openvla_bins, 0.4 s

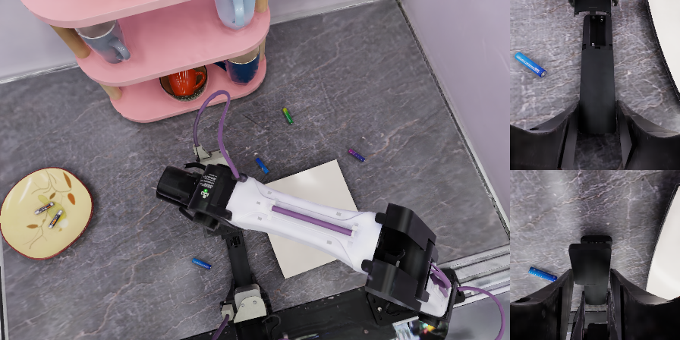R -57 116 682, -4 17 99, 97 -22 7, 37. L -25 236 688, -21 -77 60, 97 -22 5, 38. Camera 746, 1 -28 -96

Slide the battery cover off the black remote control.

122 109 150 130 127 128 0 128 128 128 128 128 128 0
